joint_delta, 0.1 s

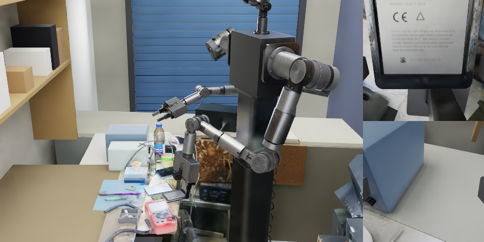R joints 61 -72 -77 -120 27 24 -8, 369 -418 153, 93 1 -37, 2 -100 2, 80. L joints -105 -95 146 -96 -3 104 -62, 435 162 19, 15 2 -99, 10 -99 0, 80. Camera 990 1676 927, -32 -88 -34, -94 34 0

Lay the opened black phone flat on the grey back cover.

R502500501498500503500500 L500500500501499498501501
